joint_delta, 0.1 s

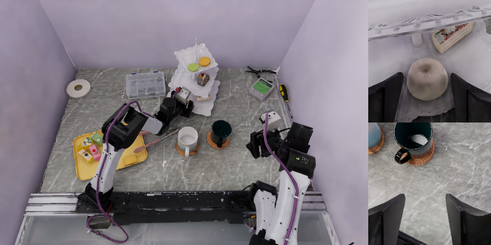R joints -22 36 48 -60 -37 -34, 181 -284 197, 72 36 -59, 45 -89 0, 59. L joints -36 131 68 51 0 0, 478 -42 39, 79 -57 -21, -59 -81 -1, 65. Camera -183 4 944, 52 -3 -86, -1 -100 2

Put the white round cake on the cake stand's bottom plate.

R500500500500500500501 L499467469504499503502
